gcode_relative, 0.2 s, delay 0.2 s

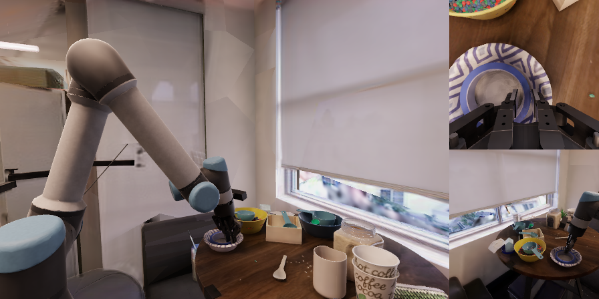R 520 132 45, 24 9 -97, 34 -94 0, 19. Camera 163 -551 414, 44 89 -6, 90 -44 -1

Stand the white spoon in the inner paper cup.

G91 G1 X-0.2 Y-9.4 Z21.2 A0.3 B-0.5 C0.6 S22.8
